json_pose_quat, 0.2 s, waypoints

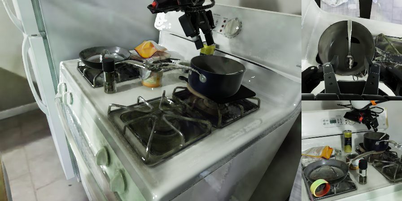R 716 -10 189, 9 -54 -84, -99 -14 -2, 58. Camera 227 -363 342, 54 66 -53, 79 -61 5
{"arm": {"position": [0.716, -0.010, 0.189], "rotation": [0.182, 0.722, -0.629, 0.222], "gripper": 0.058}}

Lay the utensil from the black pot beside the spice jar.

{"arm": {"position": [0.729, -0.029, 0.158], "rotation": [0.192, 0.716, -0.637, 0.211]}}
